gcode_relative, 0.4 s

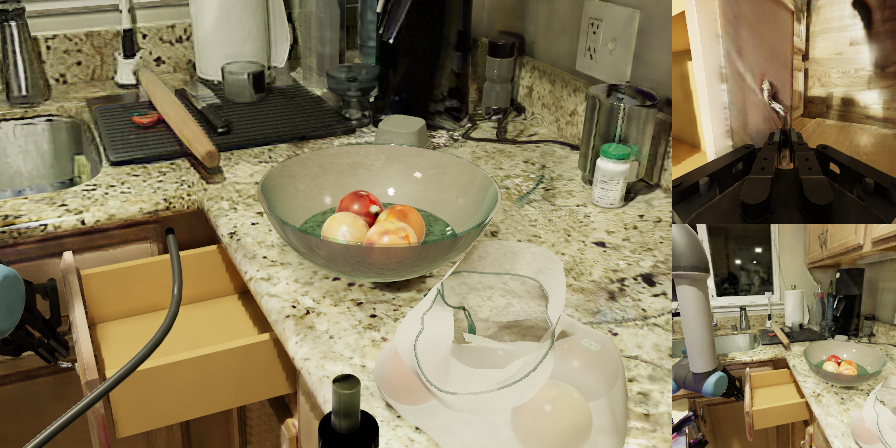R 325 297 -117, 48 -15 -86, -82 26 -51, 8. Camera 80 -570 488, 57 68 -46, 77 -64 0

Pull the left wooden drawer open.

G91 G1 X-12.9 Y4.4 Z23.6 A0.0 B0.0 C0.0 S31.8
